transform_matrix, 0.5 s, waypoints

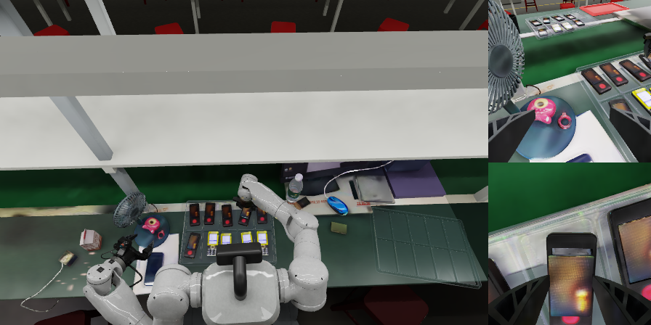R 455 -53 40, 0 0 -100, -31 -95 0, 43. L 261 415 216, 76 -31 -57, -39 -92 -1, 90. Camera -135 3 1391, 55 -4 -83, -6 -100 1
right matrix: 0.949 -0.315 -0.001 0.455 -0.315 -0.949 -0.002 -0.053 0.000 0.002 -1.000 0.040; gripper: 0.043
left matrix: 0.525 -0.390 0.757 0.261 -0.234 -0.921 -0.313 0.415 0.819 -0.013 -0.574 0.216; gripper: 0.090

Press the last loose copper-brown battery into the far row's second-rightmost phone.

right matrix: 0.950 -0.312 0.000 0.455 -0.312 -0.950 -0.005 -0.054 0.001 0.005 -1.000 0.030; gripper: 0.032
